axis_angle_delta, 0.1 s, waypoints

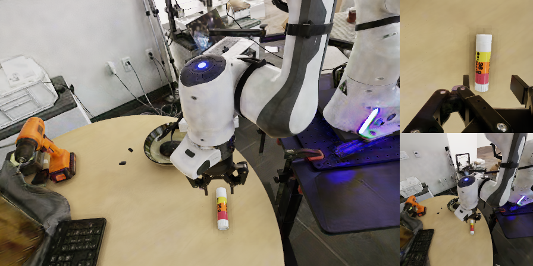R 412 158 108, 0 0 -100, -99 10 0, 59. Camera 427 458 616, 2 -71 -70, -99 9 -12

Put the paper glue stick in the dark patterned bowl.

position: 0.0 0.1 -2.9; rotation: -0.32 -0.90 0.30 0.1; gripper: 6.0
